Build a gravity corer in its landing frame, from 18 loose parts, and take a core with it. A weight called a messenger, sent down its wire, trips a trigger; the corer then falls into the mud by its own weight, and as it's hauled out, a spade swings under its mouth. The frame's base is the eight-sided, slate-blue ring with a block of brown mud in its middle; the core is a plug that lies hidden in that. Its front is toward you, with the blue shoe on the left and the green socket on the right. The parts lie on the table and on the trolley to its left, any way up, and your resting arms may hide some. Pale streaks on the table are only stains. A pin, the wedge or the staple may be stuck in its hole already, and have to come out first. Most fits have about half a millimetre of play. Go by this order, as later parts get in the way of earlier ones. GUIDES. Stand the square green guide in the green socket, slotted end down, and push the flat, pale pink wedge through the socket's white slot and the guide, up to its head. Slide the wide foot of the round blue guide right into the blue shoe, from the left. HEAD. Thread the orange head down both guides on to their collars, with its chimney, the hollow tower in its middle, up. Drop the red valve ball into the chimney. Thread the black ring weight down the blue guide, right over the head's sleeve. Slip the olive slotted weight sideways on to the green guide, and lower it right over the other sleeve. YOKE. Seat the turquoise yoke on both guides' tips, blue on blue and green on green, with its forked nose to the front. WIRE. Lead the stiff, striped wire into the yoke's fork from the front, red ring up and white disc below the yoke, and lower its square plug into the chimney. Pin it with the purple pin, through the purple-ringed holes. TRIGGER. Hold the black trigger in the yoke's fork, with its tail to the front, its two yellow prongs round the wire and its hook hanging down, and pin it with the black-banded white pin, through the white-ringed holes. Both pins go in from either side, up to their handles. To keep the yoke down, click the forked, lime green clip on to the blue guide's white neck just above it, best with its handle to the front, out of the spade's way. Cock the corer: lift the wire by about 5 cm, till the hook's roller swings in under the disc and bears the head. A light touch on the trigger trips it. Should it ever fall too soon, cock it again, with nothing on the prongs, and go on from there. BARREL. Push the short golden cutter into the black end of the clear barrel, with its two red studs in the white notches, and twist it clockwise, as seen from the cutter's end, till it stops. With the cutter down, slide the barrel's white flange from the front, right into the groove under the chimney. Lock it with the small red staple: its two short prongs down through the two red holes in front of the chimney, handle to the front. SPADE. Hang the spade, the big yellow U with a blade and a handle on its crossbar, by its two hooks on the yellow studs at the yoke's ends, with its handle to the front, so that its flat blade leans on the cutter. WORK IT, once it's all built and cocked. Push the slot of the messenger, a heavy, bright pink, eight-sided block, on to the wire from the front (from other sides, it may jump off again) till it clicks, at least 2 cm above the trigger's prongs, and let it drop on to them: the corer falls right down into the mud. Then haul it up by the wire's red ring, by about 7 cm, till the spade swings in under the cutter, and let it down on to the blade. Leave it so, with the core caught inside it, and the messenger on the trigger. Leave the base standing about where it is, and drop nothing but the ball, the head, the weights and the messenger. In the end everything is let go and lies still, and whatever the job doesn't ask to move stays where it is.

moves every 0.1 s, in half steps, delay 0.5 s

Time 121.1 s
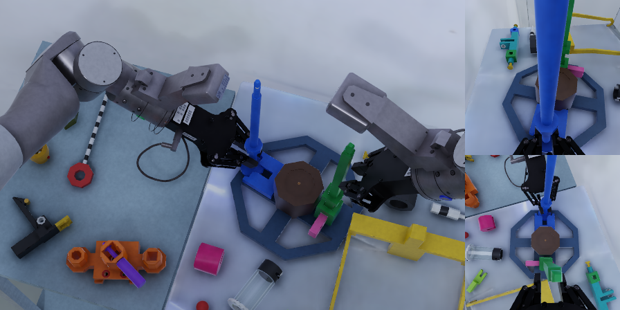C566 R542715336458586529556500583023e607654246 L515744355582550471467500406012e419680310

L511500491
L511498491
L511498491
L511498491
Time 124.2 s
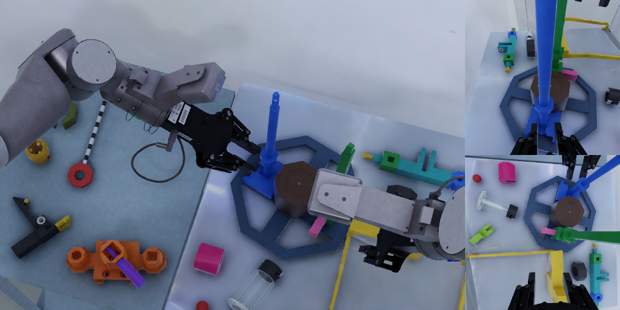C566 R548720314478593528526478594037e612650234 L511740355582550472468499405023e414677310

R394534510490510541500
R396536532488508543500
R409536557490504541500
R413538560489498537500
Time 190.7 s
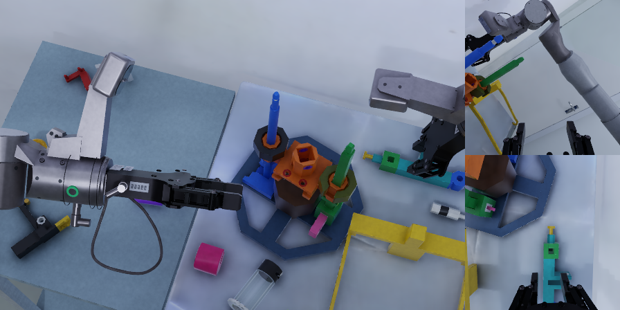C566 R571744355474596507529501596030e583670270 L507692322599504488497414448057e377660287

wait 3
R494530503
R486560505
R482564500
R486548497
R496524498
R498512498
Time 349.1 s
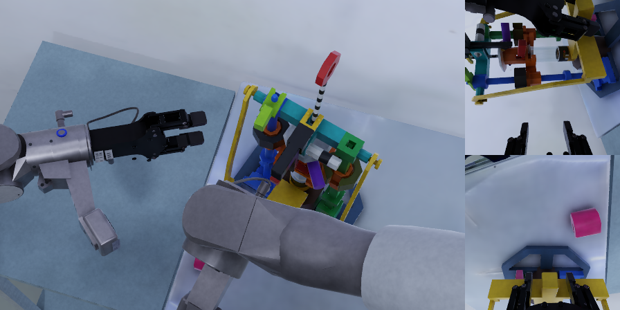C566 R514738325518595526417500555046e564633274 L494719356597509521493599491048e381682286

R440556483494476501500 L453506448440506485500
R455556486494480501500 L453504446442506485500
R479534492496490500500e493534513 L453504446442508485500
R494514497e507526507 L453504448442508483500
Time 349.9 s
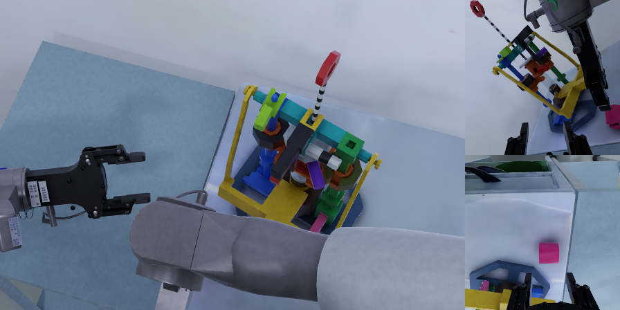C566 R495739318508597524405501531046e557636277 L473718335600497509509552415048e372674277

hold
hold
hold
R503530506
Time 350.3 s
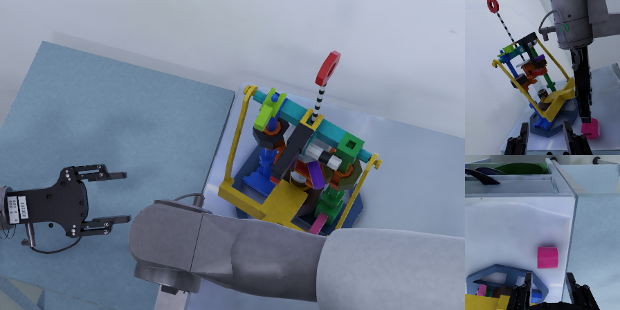C566 R495740319508597524405500531046e557640278 L471719333600495508509544411048e371672276

R505560514
R507564509
R504546504e507548509
R502522502e511534505
R497512494
R498502498
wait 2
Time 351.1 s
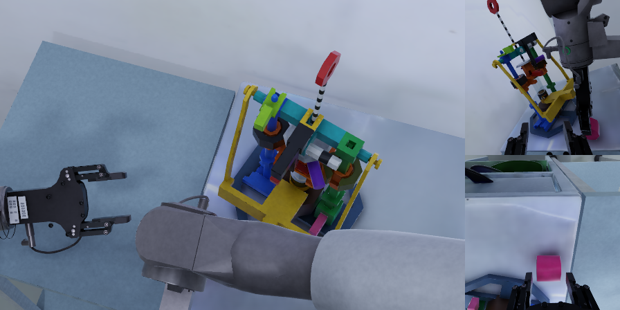C566 R496749321508597524405500531046e556644279 L471719333600495508509544411048e371672276

R500500500500500502460
R500500500500500502460
R500500498500500500466
R498500498500500500467
R498500498500500500467
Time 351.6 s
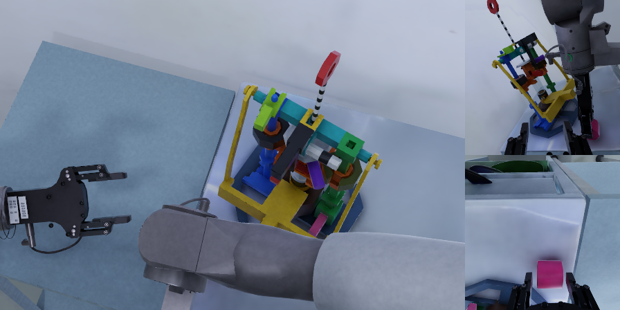C566 R496750321508597524405500531046e557647279 L471719332600495508509544411048e371672276

hold
hold
hold
R500482500 L508494495475502494500
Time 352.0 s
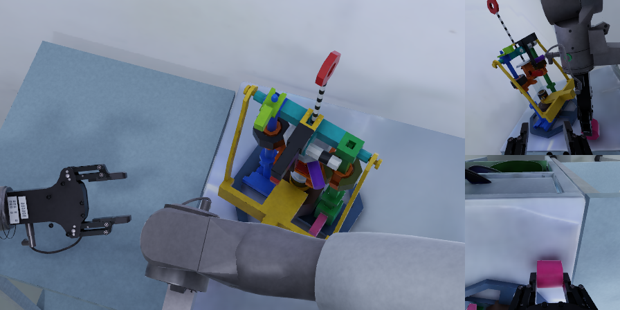C566 R496750321508597524405500531034e558647279 L471719332600495508509544411048e371672276

R500462500 L515490489451504486500
R495434509505504512490 L520492480442506485500
R491418515512510521490 L520492478442508485500
R486404519517516533490 L518490478442508483500
R480398520520518542490 L518492480440506483500
R480396520522518546490e591500463 L520494478440506483500
R484398520522518544490e585512462 L520492478442508483500
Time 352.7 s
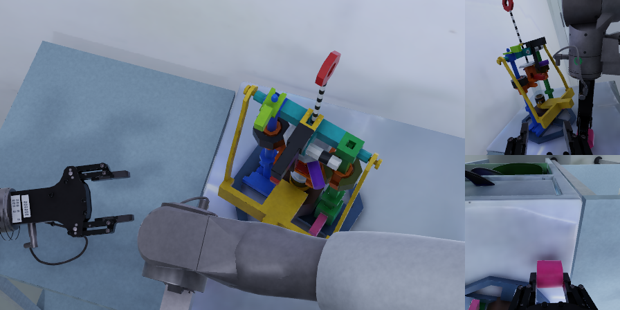C566 R495742321503597525406495533034e563644277 L473717331599489509510511401048e371672276

R483414514518516539490 L518492478440508483500
R485426511513514533490 L518492480440508483500
R491458507508508519490 L511496485465504491500
R498484504503502508490 L503500492490502497500
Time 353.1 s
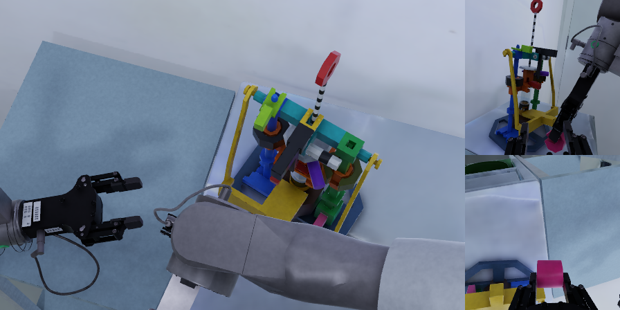C566 R491725324483591537414468540034e574641273 L476715329598481511506473404048e371673276

hold
R502498504
R500496504
R500496504
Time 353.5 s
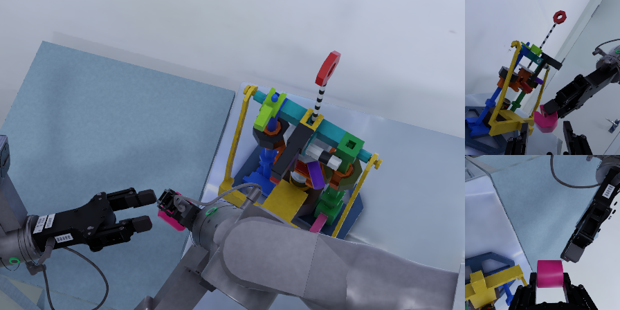C566 R488711326468582548428446544034e584642268 L480713325596476515497441419048e371673276

hold
hold
hold
hold
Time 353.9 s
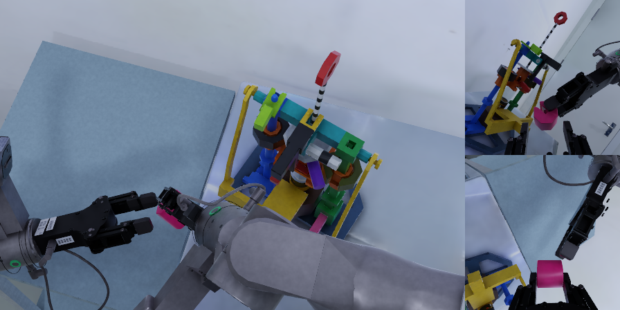C566 R488711326467582548428446544034e585643267 L480714325596476515498440420048e372674277

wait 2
L526494504
L553488505
L553482503
L536484503
L518492502
L508494501
L502496502
L500496502
hold
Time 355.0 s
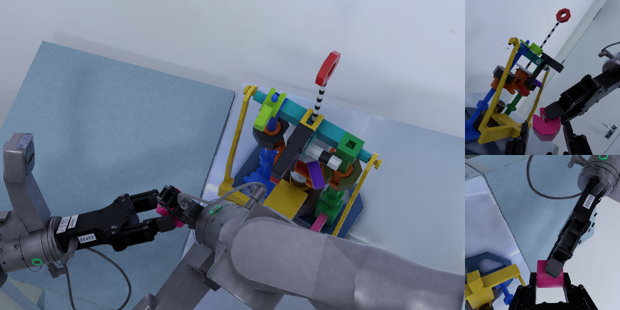C566 R488711326467582548428446544034e585643267 L488712326596476515498440420048e373675278

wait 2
L500498500500498500460
L500500500500498500460
L500500500500500500463
L500500498500500500464
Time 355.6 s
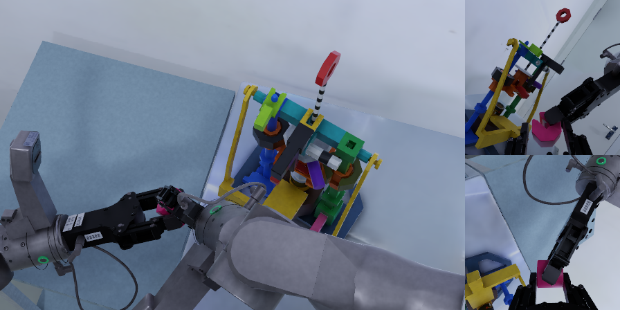C566 R488711326467582548428446544034e585643267 L489711326596476515497440420048e373676279

L500500498500500500464
L500500500500500500464
hold
hold
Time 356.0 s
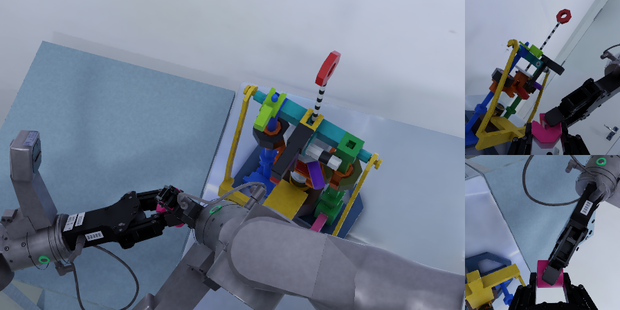C566 R488711326467581548428445544034e585643267 L489711326596476515498440420036e373676279

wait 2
R500500498500500500516 L498498498
R500500496498500500516 L496496498
R502500496498500500514
R502502496
R510478483
R521454468
R535434463492506521500
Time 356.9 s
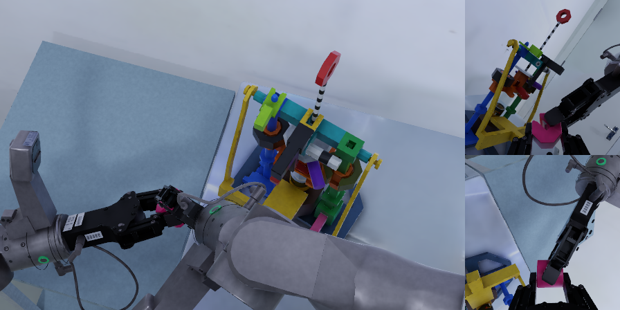C566 R488710326467581548429445544045e585642267 L489711326596476515498440420036e373675279

R547428464482514540500
R558438477477520550500
R556450481475522553500
R557462487475522551500 L503458514512502517490
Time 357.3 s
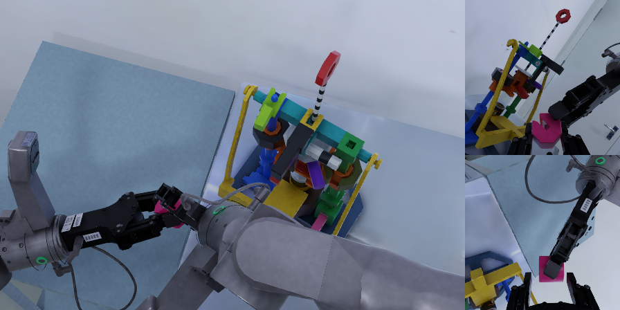C566 R490706323467582547429446544048e590643263 L488711326596476515498440420036e373675278

R558462493475520551500 L504416526524504538490
R558466499475520553500e543558420 L519382532534502545490
R563468504475522553500e533554423 L537382527536502545490
R563474510473522553500 L558392519536506545490
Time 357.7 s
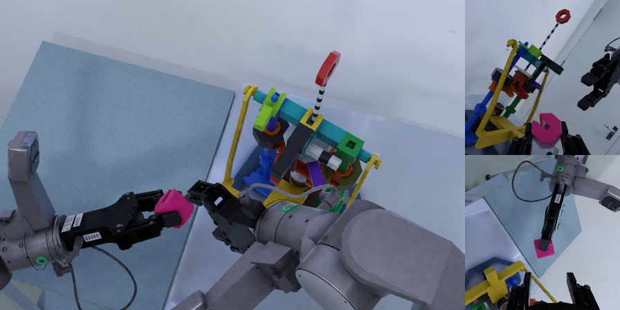C566 R499693317446574540455434560048e604647249 L488711326596476515498440420036e372673277

R566478518473522551500 L566398520538506547490
R569484530473522551500 L584410516536506545490
R570486536473522551500 L595416511536506543490
R572490542473522551500 L607438506532506539490
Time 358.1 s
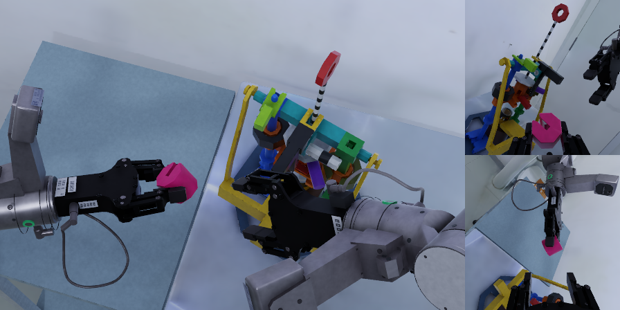C566 R510684316427557538489435575048e613657234 L493696331599506511512456411036e369665274

R572490542473522551500 L613450506529506535490
R572492544473522553500 L592474518518506522490e601494589
R570492542475520553500 L569486534511504507490e578504557
R566496540474518547500 L533498533
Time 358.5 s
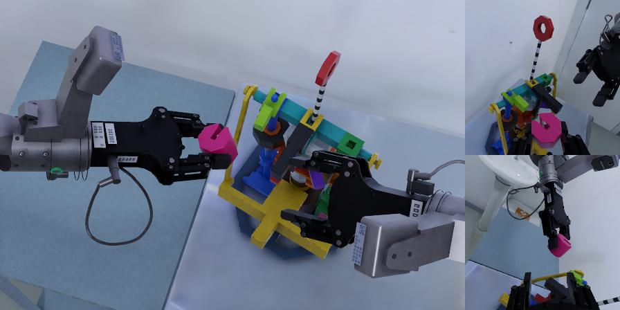C566 R523678322415534541522453585048e616663224 L507682334592538512520482404036e377663285

R562496536476518544500 L511502511
R536500519486510525500e497520494 L502502504
R511508505495502507500e498514496 L500502504
R498504498
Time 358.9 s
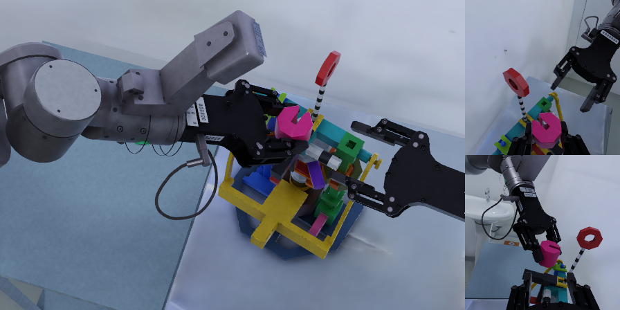C566 R537673330414509550548482586048e616667220 L525676338585551516519500402036e392661302

R496504498
R496504498
R496504498
R498504498
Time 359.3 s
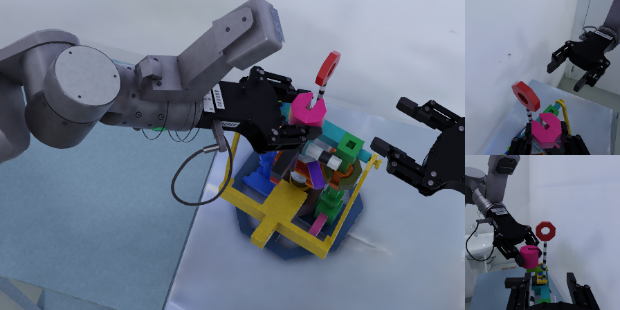C566 R545672335417498556556500583048e616669219 L526676339585551516519500402036e395662304

hold
hold
hold
hold
L502500504
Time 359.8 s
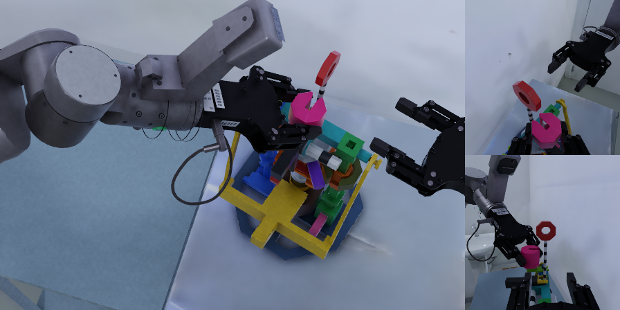C566 R545673335417498556556501583048e616670219 L526676339585551516519500402036e395662304

L505500508500498502490
L505500508
L504498504
L502498504
L502500504
L502500504
L502498504
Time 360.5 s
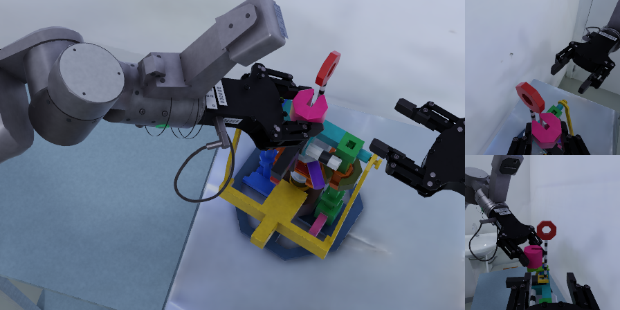C566 R545673335417498556556501583048e616670219 L527676341584551517520500402036e396662304

L505498508
L507498509
L509498511
L509496511
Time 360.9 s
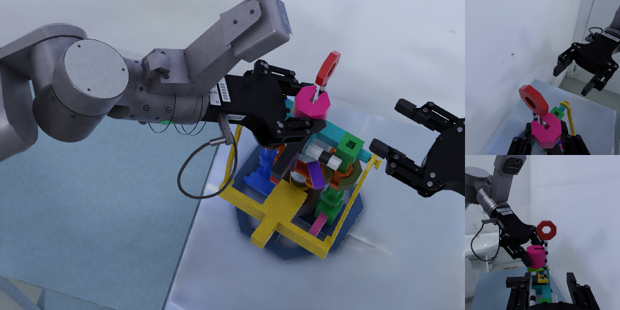C566 R545673335417498556556501583048e616670219 L527676342584551517520500402036e397661305

L509496513
L509496513
L509498513
L507498511
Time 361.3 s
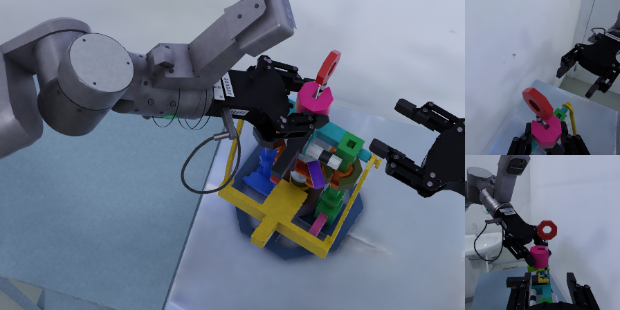C566 R545673335417498556556501583048e616670219 L529676343584552517520500402036e399661306

L507498509
L505496506
L502496502
hold
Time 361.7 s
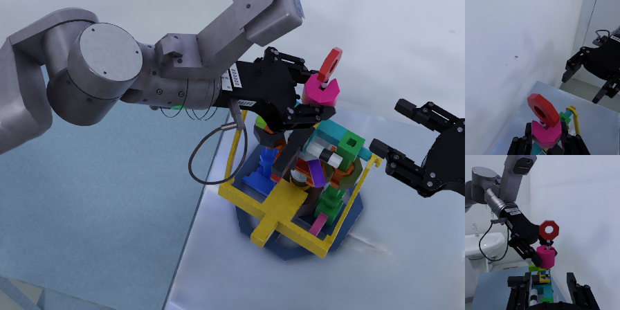C566 R545673335417498556556501583048e616670219 L530676346584551517520500402036e401661307

hold
hold
hold
L500500500
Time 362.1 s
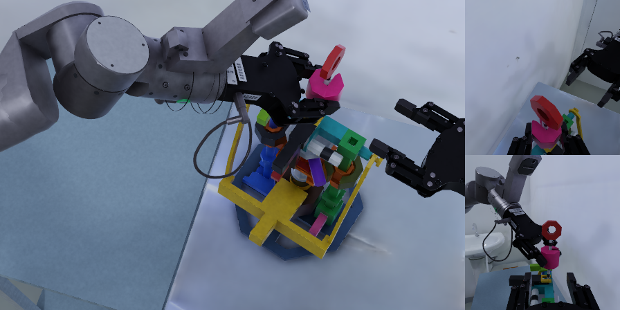C566 R545673335417498556556501583048e616670219 L531676347584552517520500402036e402661308

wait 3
L498500498500500500526
L495500494500500500526
L495500494500500500523
L496504496498500502507
L498506498
L498506498
L477492494
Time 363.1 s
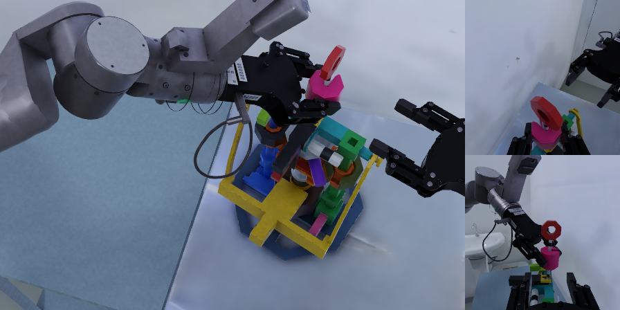C566 R545673335417498556556501583048e616670219 L531676347584551517520501402058e402661307

L457478490
L437462490
L428456487
L433460488
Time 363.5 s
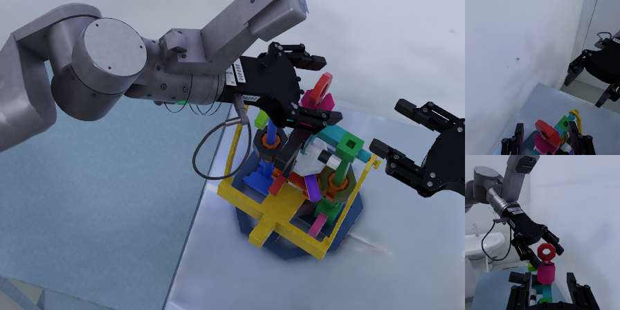C566 R545673335417498556556501583048e616670219 L531676347584551517520500402061e400660307

L441464489
L465482493
L488494497
L498504496
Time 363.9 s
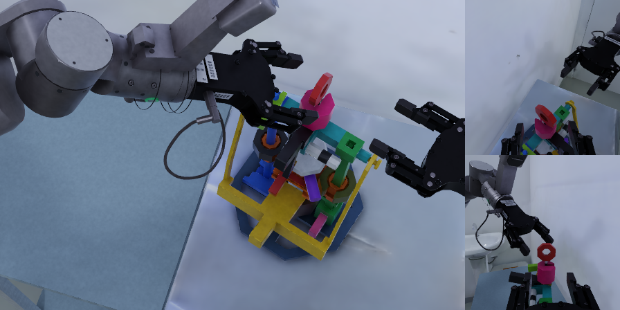C566 R545673335417498556556501583048e616670219 L519669344584552517519500402061e393659302

L498504498
L498504498
L498504498
hold
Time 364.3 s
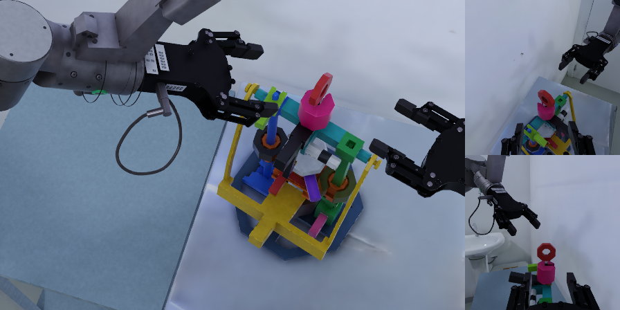C566 R545673335417498556556501583048e616670219 L513665343584551517520500402061e388657299

hold
hold
hold
R473500517
R447500535
